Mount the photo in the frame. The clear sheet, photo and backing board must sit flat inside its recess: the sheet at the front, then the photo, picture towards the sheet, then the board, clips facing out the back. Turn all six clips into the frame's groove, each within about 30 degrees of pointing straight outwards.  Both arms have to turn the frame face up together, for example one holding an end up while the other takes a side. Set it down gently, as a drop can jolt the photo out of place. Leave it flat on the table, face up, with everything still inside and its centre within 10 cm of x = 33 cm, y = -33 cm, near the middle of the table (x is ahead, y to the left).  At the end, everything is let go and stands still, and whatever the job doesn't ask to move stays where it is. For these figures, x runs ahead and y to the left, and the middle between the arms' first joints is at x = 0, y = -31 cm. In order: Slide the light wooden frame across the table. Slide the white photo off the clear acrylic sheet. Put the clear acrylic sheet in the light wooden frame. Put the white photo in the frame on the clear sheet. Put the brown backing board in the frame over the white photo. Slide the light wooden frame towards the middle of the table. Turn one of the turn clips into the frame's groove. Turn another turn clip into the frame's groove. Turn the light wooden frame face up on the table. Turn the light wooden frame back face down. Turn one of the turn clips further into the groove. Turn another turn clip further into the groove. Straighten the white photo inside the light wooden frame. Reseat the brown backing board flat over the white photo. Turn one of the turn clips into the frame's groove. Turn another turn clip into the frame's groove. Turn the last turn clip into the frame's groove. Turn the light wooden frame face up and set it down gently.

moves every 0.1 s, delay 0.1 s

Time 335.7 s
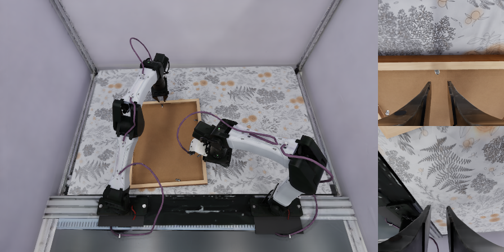C561 R532716327501600500525500597021 L464729417500597526600498507021

L500504499
L500503500
L496510497498497501500
L493516494498494502500
L493515494498494502500
L494508497499494502500
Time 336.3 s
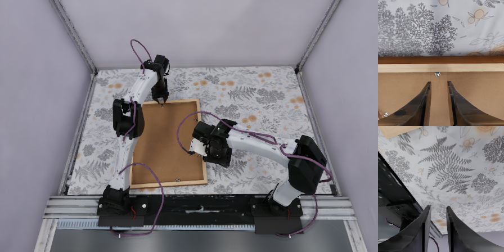C561 R532716327501600500525500597021 L463735414498598521600500508021

L497492505503496501500
L497489507505496500500
L497495507504497501500
L497502506504497501500
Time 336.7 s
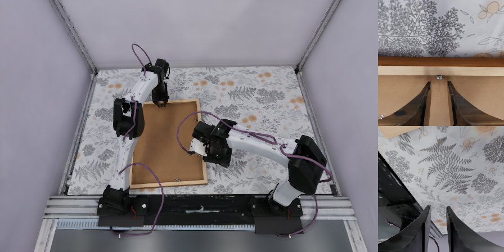C561 R532716327501600500526500597021 L463736414498598522600500509021

L497508504503497501500
L496514502502497501500
L496509502502498501500
L497508502
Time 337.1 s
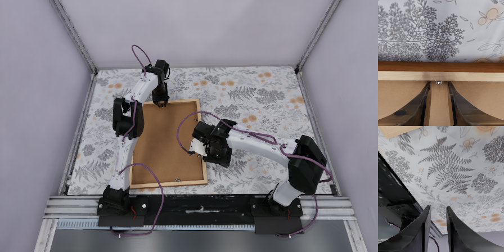C561 R532716327501600500526500597021 L463737414499597524600499510021

L497508502
L497508502
L497508501
L497508501
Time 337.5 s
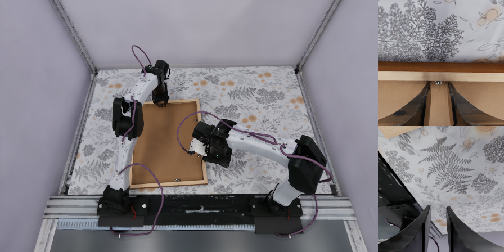C561 R532716327501600500526500597021 L463737415499597524599499510021

L497508501
L497508501
L497508501
L498507501
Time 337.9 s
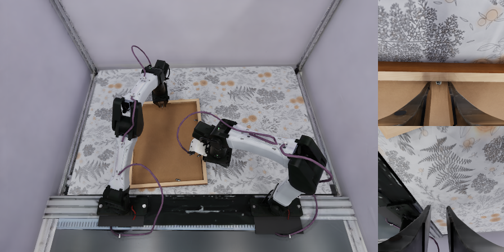C561 R532716327501600500526500597021 L463737415499597524599499511021

L498507501
L498507501
L498507501
L498507501
L498507501
L498507500
L499507500
L498507500
L498507500
L498505502499499501500
L498504504499498501500
L498505504499498501491
L498506504499498501491
L498506502499499501481
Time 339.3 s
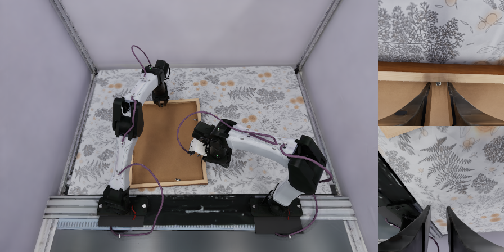C561 R532716327501600500526500597021 L463737416498597526599499512011

L497506501498499501486
L498506500498500500491
L499506500498500500494
L499506500498500500493
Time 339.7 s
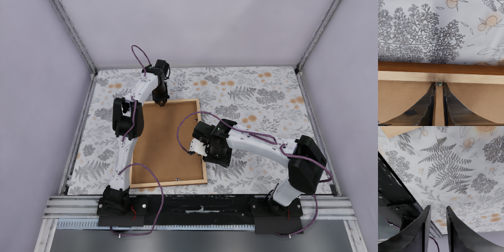C561 R532716327501600500526500597021 L463737416497597526599500513007

L499506500498500500493
L501506499498513500493
L503505498498527501493
L504505498498540501493
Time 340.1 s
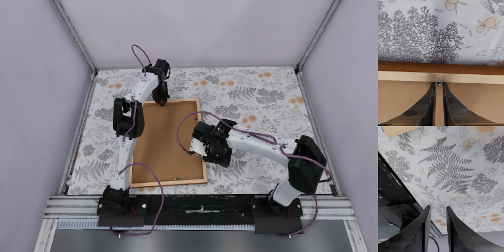C561 R532716327501600500526500597021 L464737416499597526600500504007

L506505497499548501493
L506505497499553501493
L507505497499555501493
L508505496499556501493
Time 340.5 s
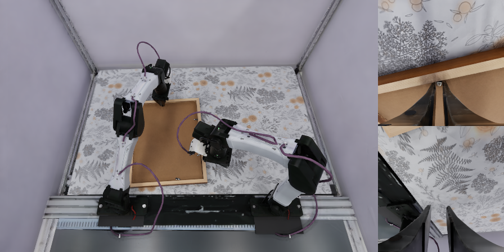C561 R532716327501600500526500597021 L465737416508597524595500468007

L509505495499556501493
L509505494499557501493
L509505492499557501493
L508505491499557501493
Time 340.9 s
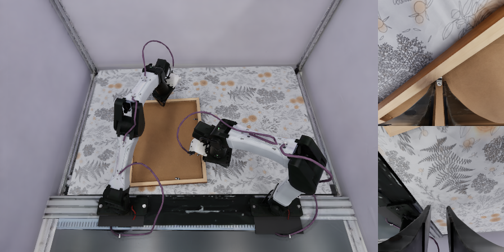C561 R532716327501600500526500597021 L466737416518597516566500425007

L508505490499557500493
L507505492499544500493
L505504493499530500493
L505504494499519500493
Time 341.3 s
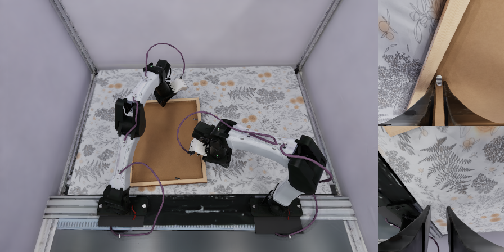C561 R532716327501600500526500597021 L467737415522597510538501407007

L505504495499512499493
L505504495499509499493
L505504495499508499493
L505504495499507499493
